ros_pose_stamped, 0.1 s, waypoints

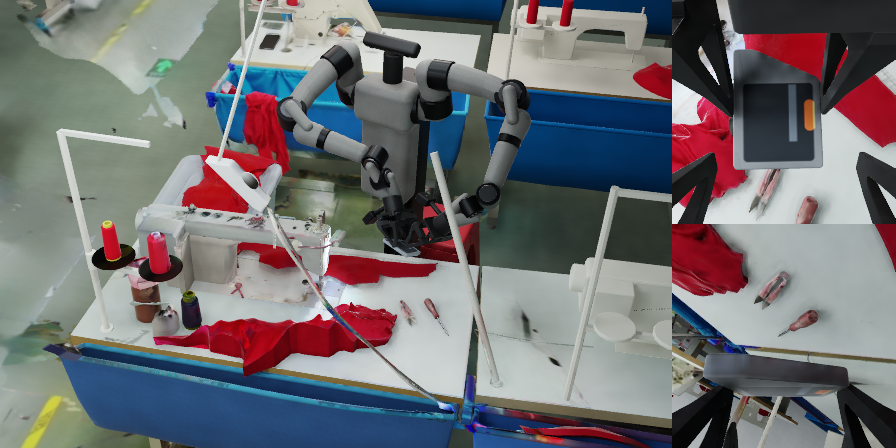R 296 221 157, 40 50 -76, -91 18 -37, 67. L 292 273 176, 16 -63 -76, -91 20 -36, 89. Camera 2014 1104 1600, -68 -44 -58, -54 84 0
right_pose: {position: {x: 0.2960, y: 0.2213, z: 0.1573}, orientation: {x: -0.640, y: 0.687, z: 0.049, w: 0.340}}
right_gripper: {position: 0.0675}
left_pose: {position: {x: 0.2923, y: 0.2726, z: 0.1760}, orientation: {x: 0.544, y: -0.765, z: 0.323, w: 0.124}}
left_gripper: {position: 0.0894}

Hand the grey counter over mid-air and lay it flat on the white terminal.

right_pose: {position: {x: 0.2938, y: 0.2127, z: 0.1574}, orientation: {x: -0.639, y: 0.687, z: 0.048, w: 0.343}}
right_gripper: {position: 0.0263}
left_pose: {position: {x: 0.2829, y: 0.3089, z: 0.1995}, orientation: {x: 0.550, y: -0.761, z: 0.323, w: 0.119}}
left_gripper: {position: 0.0897}
